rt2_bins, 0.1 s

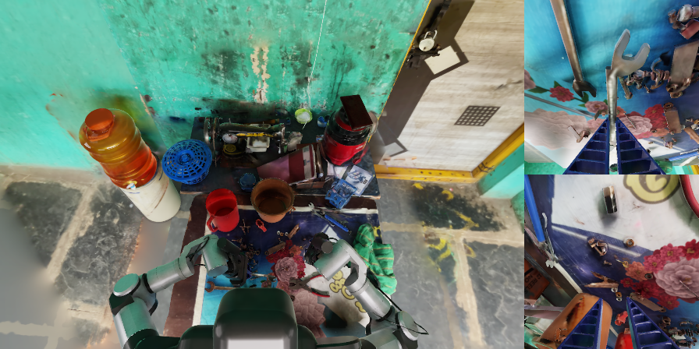R 398 -217 108, 41 7 -91, -82 47 -33, 29. L 300 15 70, -3 -34 -94, 100 -8 0, 9. Camera 33 -45 1310, 50 1 -87, -1 -100 -1

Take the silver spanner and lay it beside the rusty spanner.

0 130 125 128 129 130 126 181 125 130 127 128 128 128 255
